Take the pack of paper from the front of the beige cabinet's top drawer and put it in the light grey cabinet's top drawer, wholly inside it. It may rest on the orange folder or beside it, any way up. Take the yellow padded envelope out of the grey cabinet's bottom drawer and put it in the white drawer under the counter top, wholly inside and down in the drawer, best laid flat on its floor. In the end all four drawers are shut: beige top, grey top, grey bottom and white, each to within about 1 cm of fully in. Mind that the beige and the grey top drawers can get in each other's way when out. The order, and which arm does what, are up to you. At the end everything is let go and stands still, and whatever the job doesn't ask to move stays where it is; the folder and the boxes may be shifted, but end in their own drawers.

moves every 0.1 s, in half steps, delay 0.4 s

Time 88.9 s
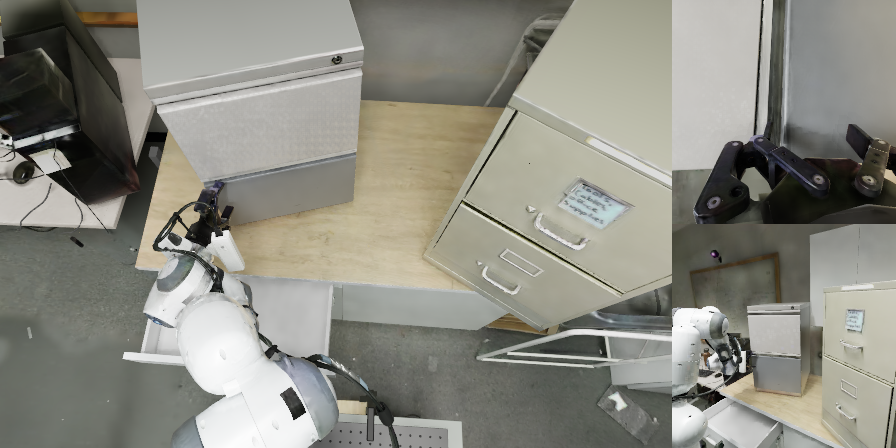C568 R434756373526524594507596474088e476664243

R496508513
R496506513
R494506511
R496504510
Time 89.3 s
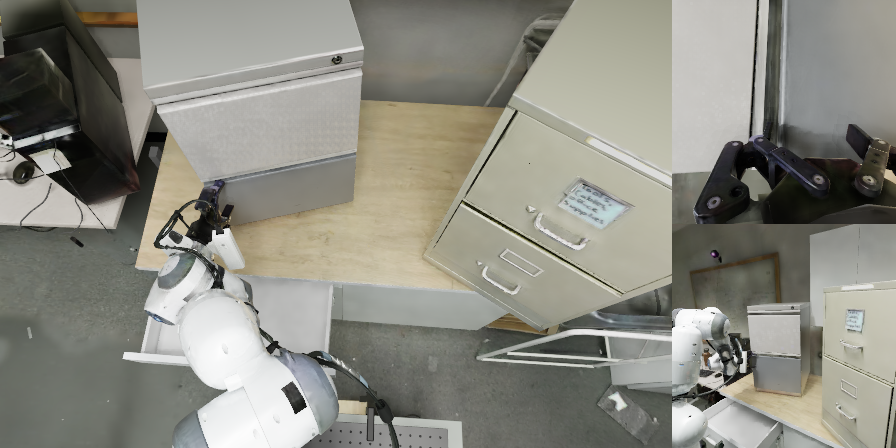C568 R434757374526524594507596473088e476665245

R494500506
R496498501
R497496497
R500496494
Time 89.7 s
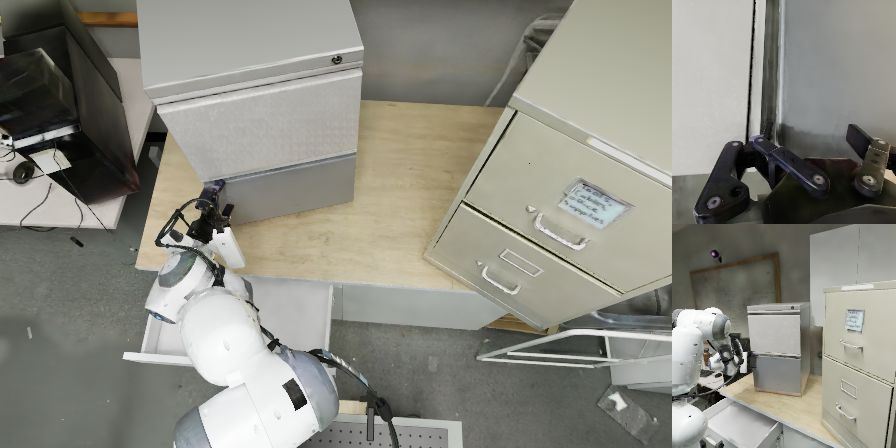C568 R434758375525525593506596473088e476666246

R501496496
R501496496
R501496496
R503502494
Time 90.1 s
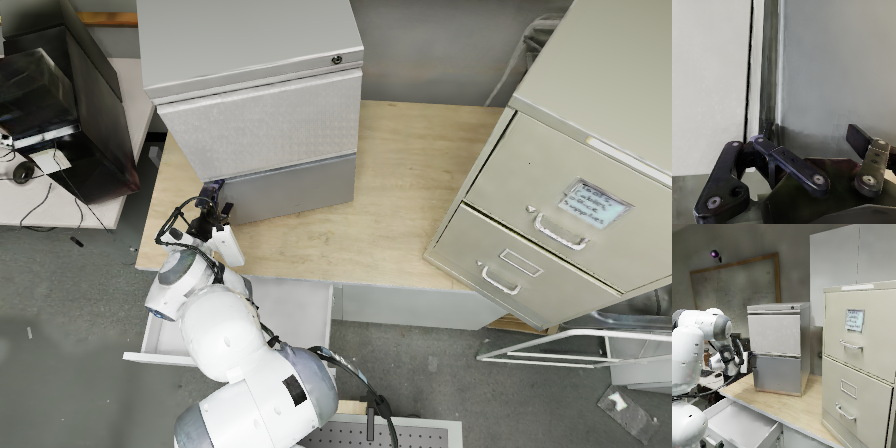C568 R433759376525525593506596473088e476666247

R503508492
R506516489
R507522487
R509530486
R510534485
R510536482
R510540482
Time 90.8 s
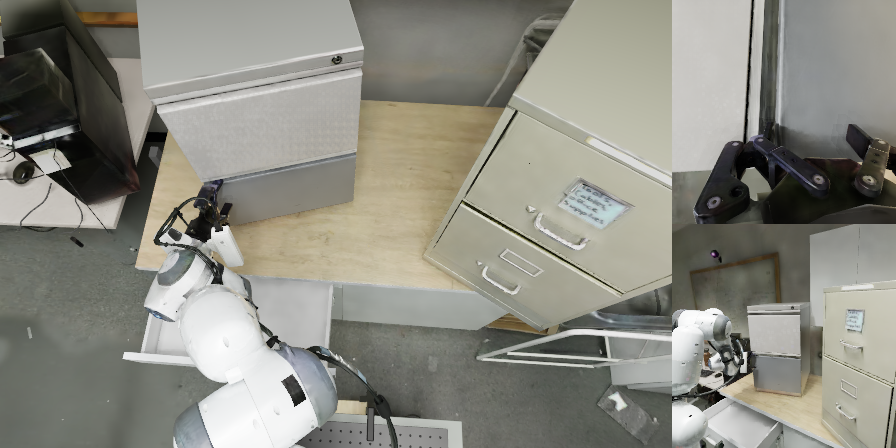C568 R432759376525525594507596473088e476666247

R512546478
R512554475
R512560472
R512568469496502504500
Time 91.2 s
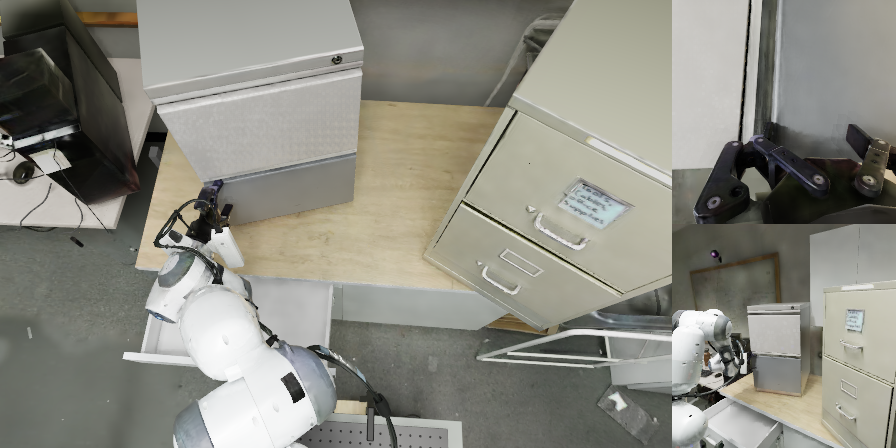C568 R432760376525524594508596474088e476667248

R515574461494502506500
R516580454493502504500
R518580438491502506500
R522582425490502504500
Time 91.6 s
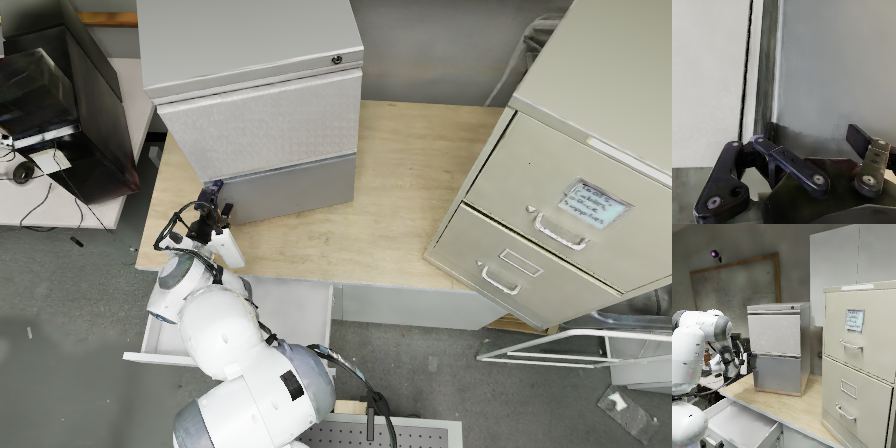C568 R432760376525521594508597476088e475667248

R526584408487502504500
R529584397487502504500
R533584376487502504500
R531584389484502504500
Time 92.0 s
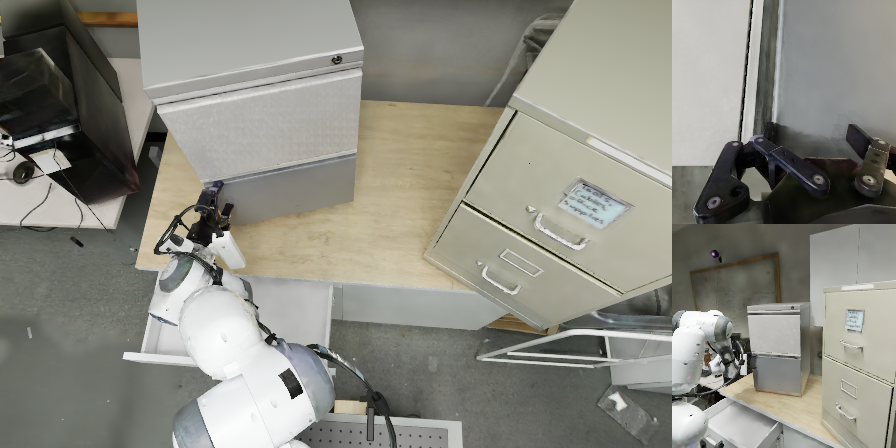C568 R433760375525519595508597479088e475667248

R533586376484502504500
R536586365484502504500
R533586379483504505500
R535586369482504504500
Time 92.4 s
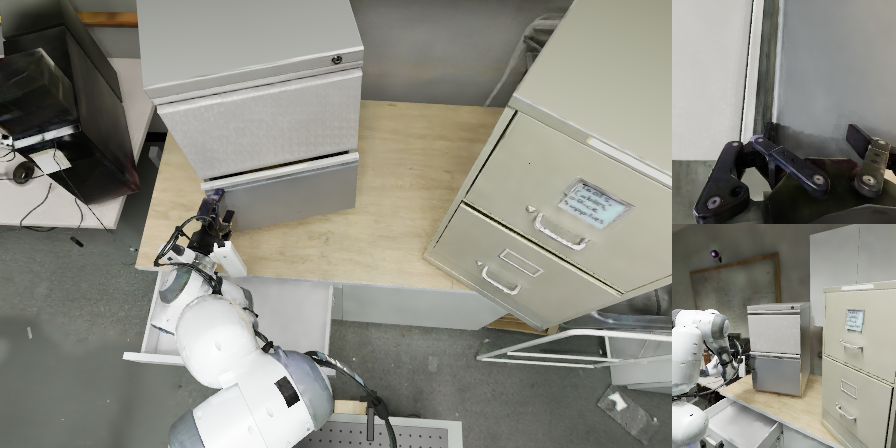C568 R434760370525517595508598480088e475665245

R531586389482504504500
R527586404482504504500
R528586400482506504500
R530586393482506504500
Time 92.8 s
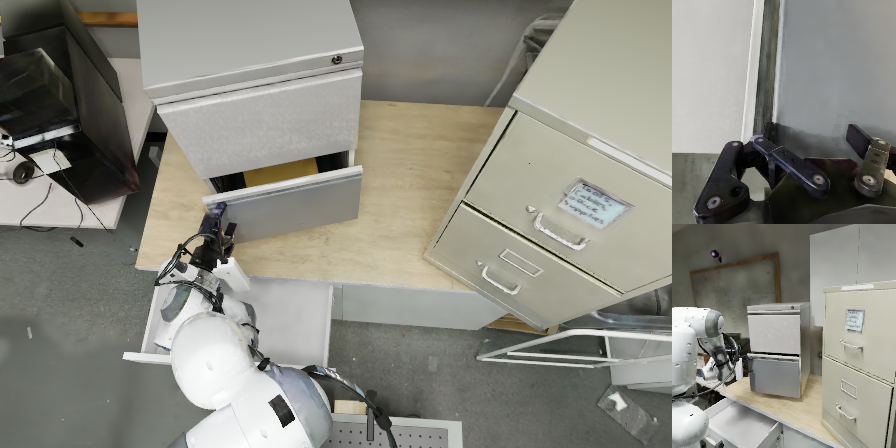C568 R436760361524516596508598481088e474662239

R531586389482506504500
R530586393482504504500
R530586396482504504500
R528586403482504504500
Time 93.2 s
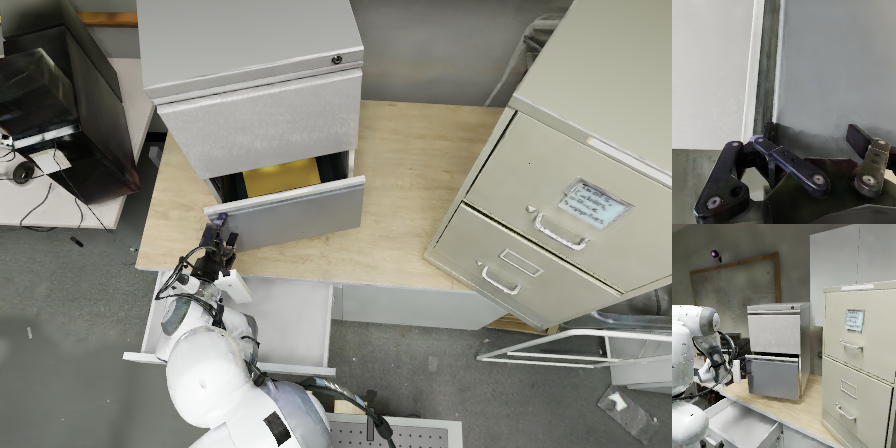C568 R437760355524516596508598481088e474660234

R527586407482506504500
R527586413482506504500
R525586417482506504500
R524586418482504504500
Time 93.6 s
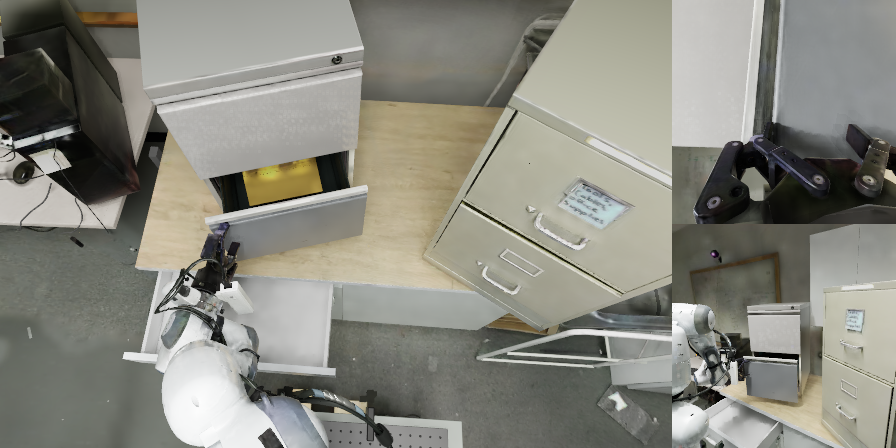C568 R439760348524516596508598482088e474658229

R524586418482504504500
R522586423482504504500
R522586428482504504500
R521586432482504504500
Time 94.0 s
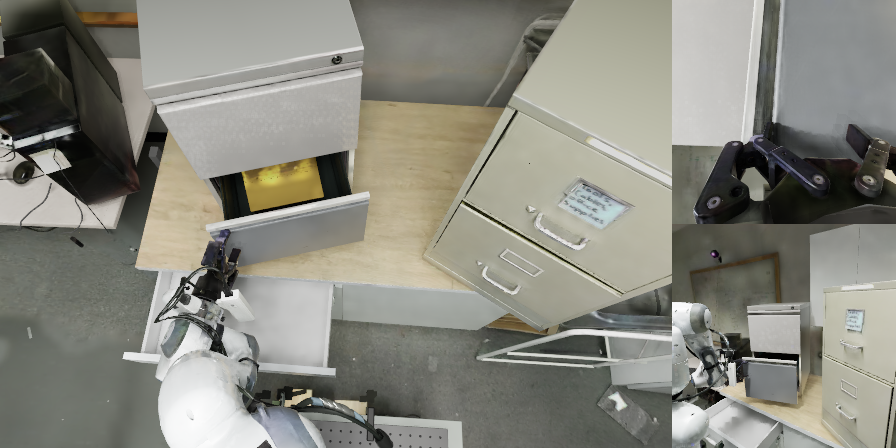C568 R439760344524516596508598482088e474657226

R519586437480506505500
R519586439480506505500
R521586441480506503500
R519586442480504503500
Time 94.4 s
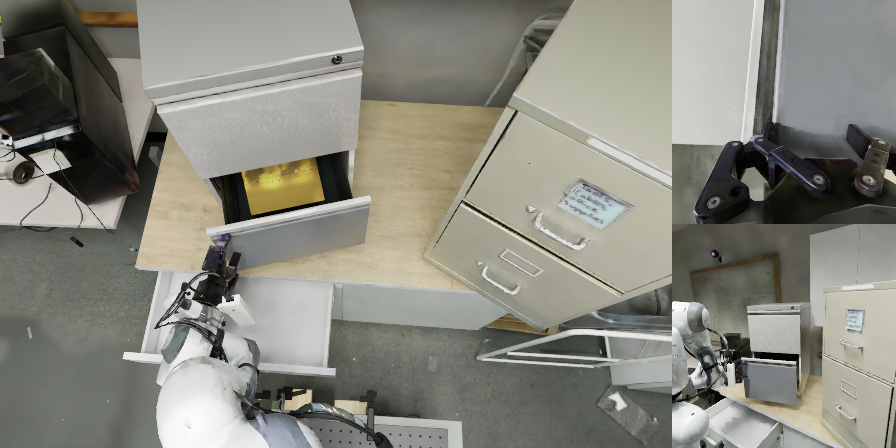C568 R440760342524516596508598482088e474656224

R519586442480504503500
R519586442480504503500
R519560445480504503500
R518534447480504503500
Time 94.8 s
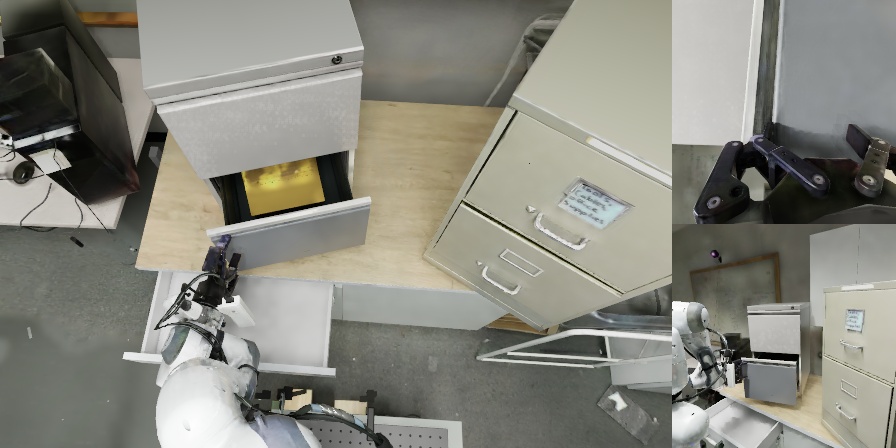C568 R440760341524516596508598482088e474656223

R518508447480504503500
R519480451483504503500
R527468433486504503500
R535460416491504503500
R542438429483510511500
R546418447476516518500
R546394472470520526500
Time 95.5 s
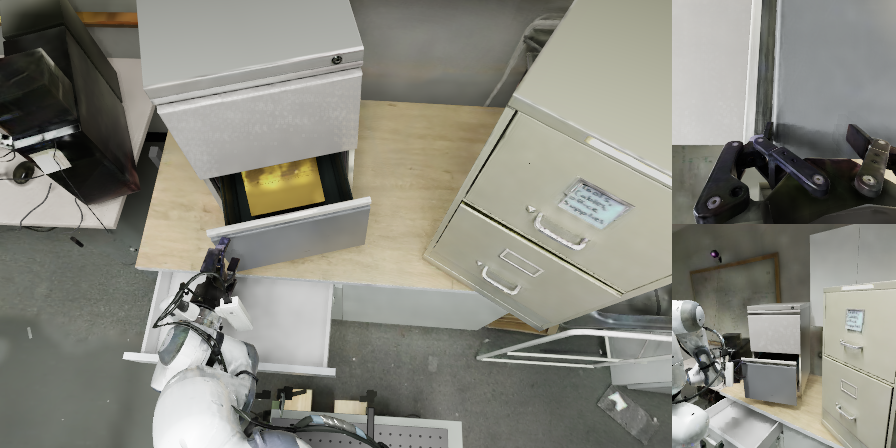C568 R439759338524522595506597476088e474655217

R540384489467520532500
R533382499467520535500
R527388508464520535500
R524408516464520535500
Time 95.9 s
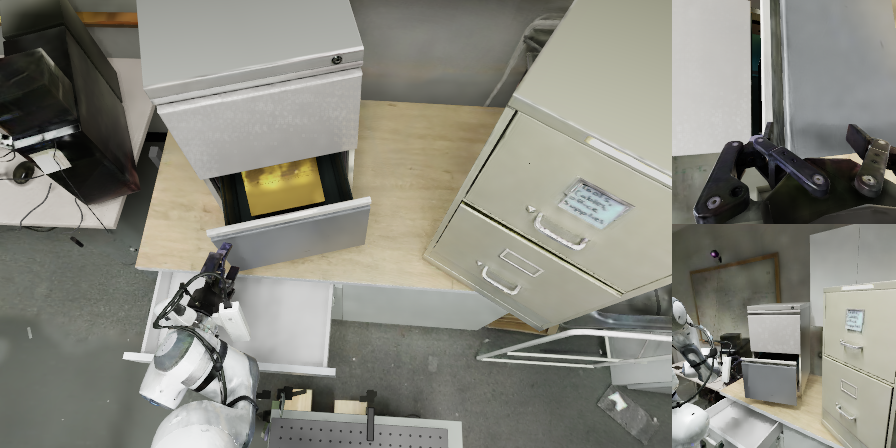C568 R443750332527533591499594466088e477653201

R519426523463520536500
R522458537464524535500
R528482549466530531500
R526502558466534531500
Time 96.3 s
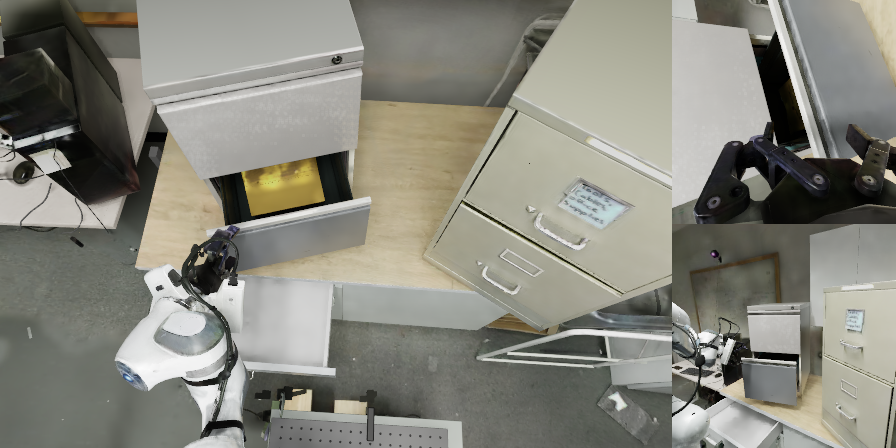C568 R448731333530552580479586453088e481654187

R520516567463536531500
R517518572463536531500
R517518575463536531500
R516516574464536532500
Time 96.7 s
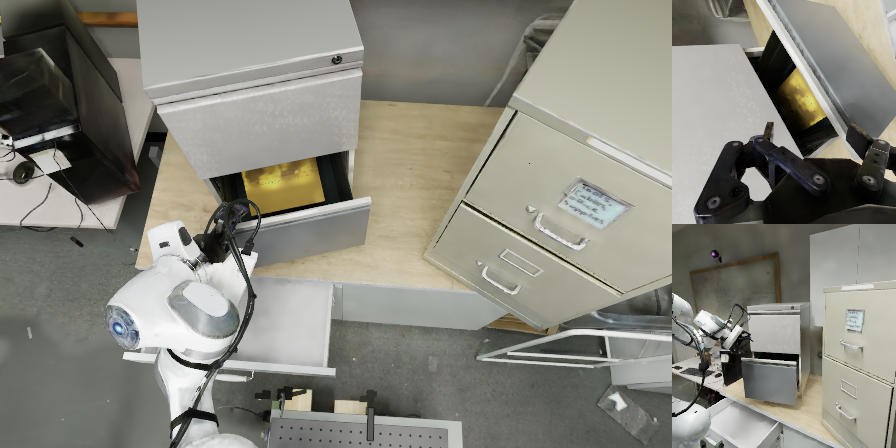C568 R453719338528568568458572446088e485654189

R514516572464536532500
R516528562466536533500
R518540553466536533500
R519560537467538535500
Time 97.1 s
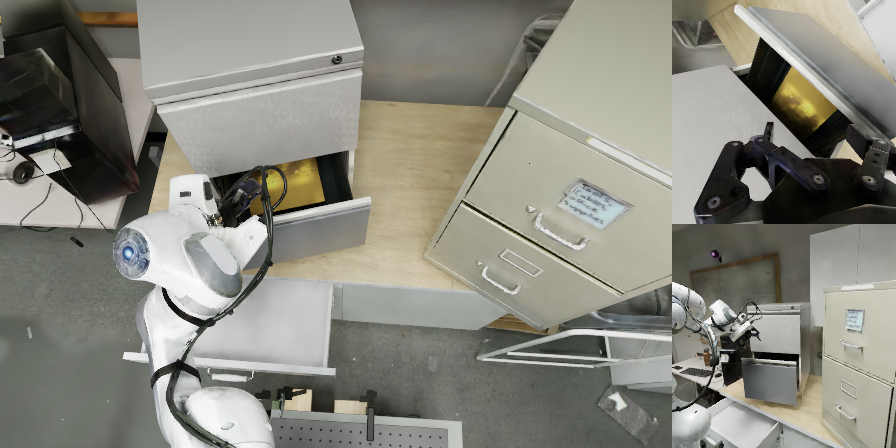C568 R458718347527581553437556446088e484653202

R521572527468538536500
R522578520468538536500
R522578515471540536500
R522586509470540535500
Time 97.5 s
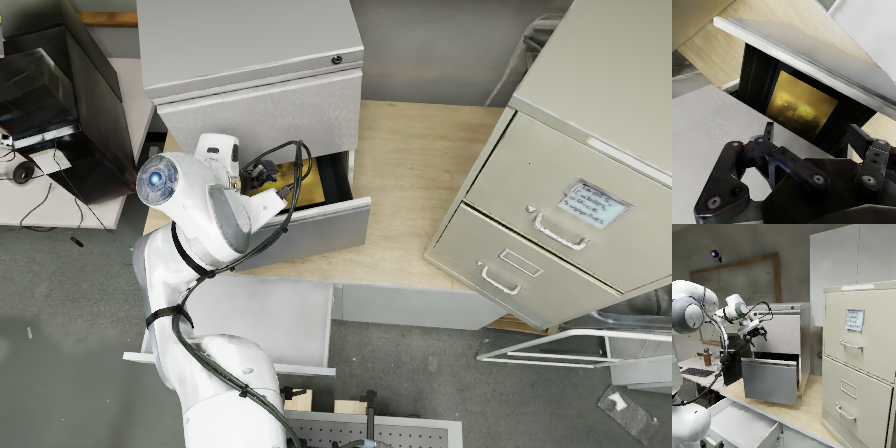C568 R462719355521591537420537452088e482654216

R521596505470540535500
R513604493473530526500
R506608486476522518500
R496604479479514510500
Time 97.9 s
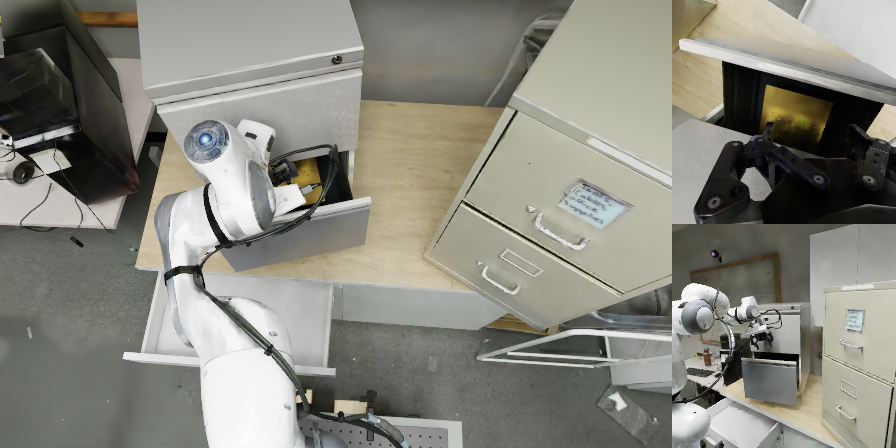C568 R467728359510597522408518464088e482656226

R495580460484510507500
R497560445486508505500
R501536435490508507500
R504522427493508507500
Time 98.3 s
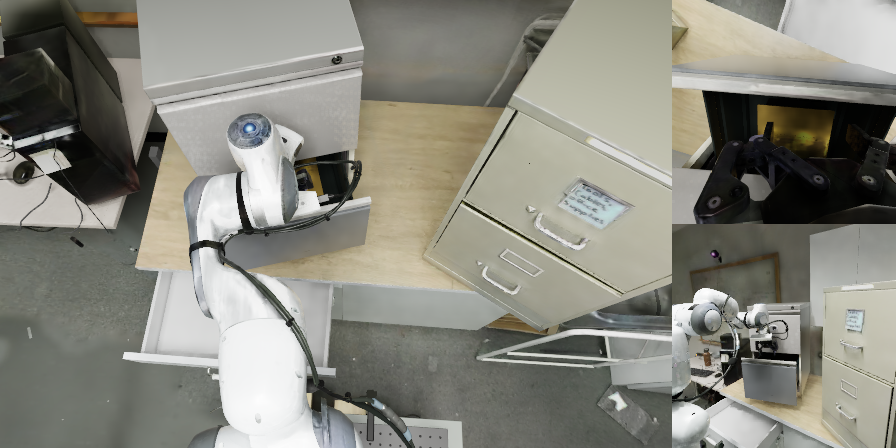C568 R471742359502599511403505474088e483658233

R510514407494506506500
R513510390497506506500
R513512396494506506500
R516514379493504504500
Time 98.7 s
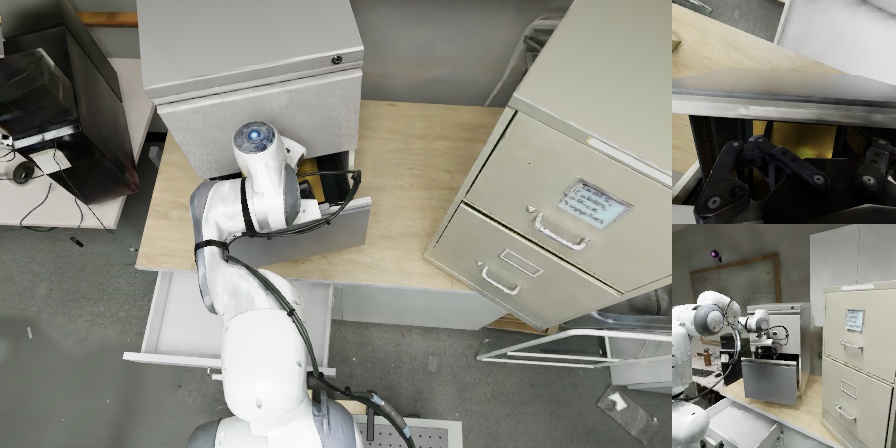C568 R471749355502600505403503475088e483659234

R518514369493504504500
R516516384494504506500
R516516376494504506500
R519518370494502506500
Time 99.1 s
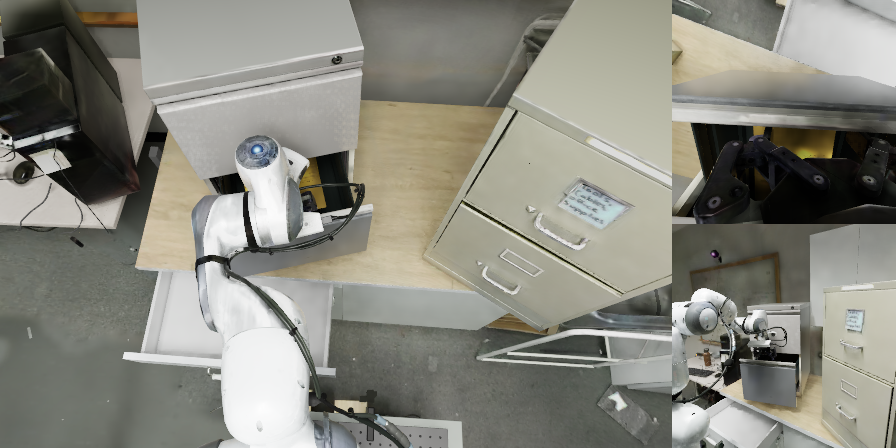C568 R472749348502600506403503476088e484656228

R515518386494502506500
R516518379494502506500
R518518372494502506500
R515518388494500506500
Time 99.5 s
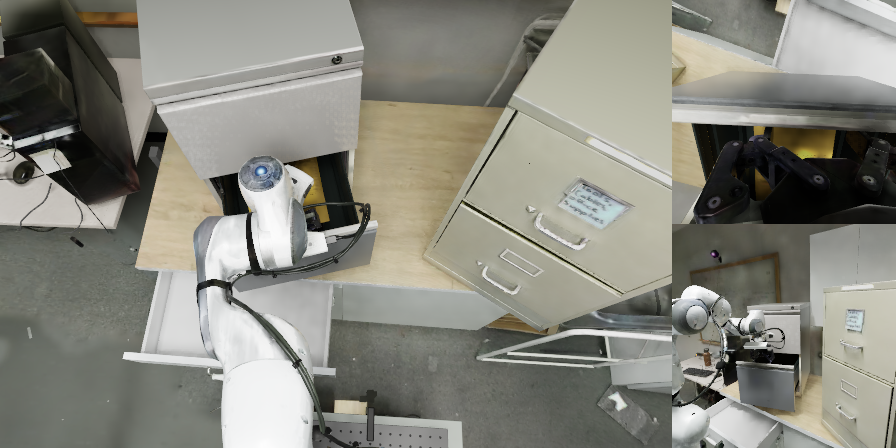C568 R475748338502600506403503477088e485654218

R516518381494500506500
R518518374496500504500
R516518390496500504500
R516518384496500504500
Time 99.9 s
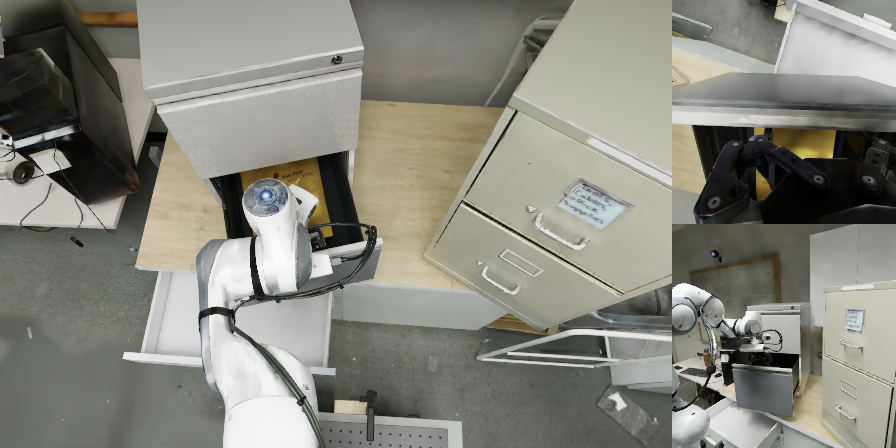C568 R477748327502600506402503478088e486653208

R516518384496500504500
R516518396496500504500
R514518400494498503500
R511518405494498503500
